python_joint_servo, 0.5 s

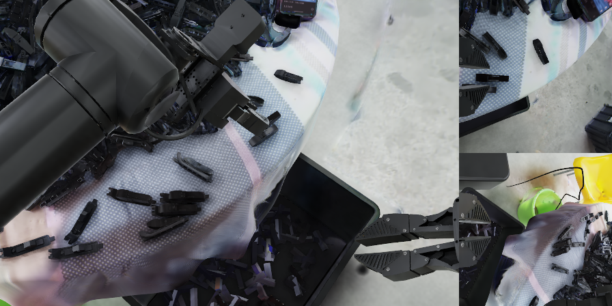R joints -44 -76 52 -132 -51 40 36, 376 -119 91, 12 66 -75, 98 -18 0, 19. L joints -77 24 -72 -71 53 62 -22, 606 19 48, 28 -42 -86, -81 -58 2, 23. Camera 225 63 650, 47 -1 -89, -1 -100 0
right.servo_j([-0.761, -1.323, 0.907, -2.295, -0.895, 0.691, 0.630])
right.gripper.move(0.019)
left.servo_j([-1.336, 0.418, -1.250, -1.237, 0.929, 1.090, -0.390])
left.gripper.move(0.023)

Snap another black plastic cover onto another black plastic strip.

left.servo_j([-1.349, 0.402, -1.277, -1.222, 0.904, 1.068, -0.416])
left.gripper.move(0.024)
